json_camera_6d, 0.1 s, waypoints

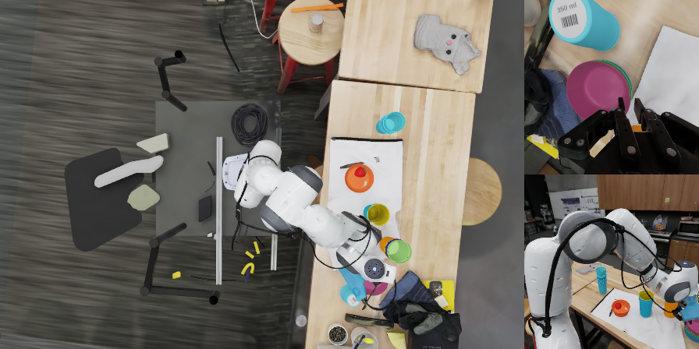R 420 378 1910, 14 19 97, -48 -85 24, 22. Camera 2015, -2 0 -100
{"arm": {"position": [0.420, 0.378, 1.910], "rotation": [-0.867, 0.498, 0.026, -0.478, -0.845, 0.237], "gripper": 0.022}}

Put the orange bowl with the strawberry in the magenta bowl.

{"arm": {"position": [0.385, 0.326, 1.878], "rotation": [-0.932, 0.359, 0.046, -0.348, -0.924, 0.160], "gripper": 0.021}}
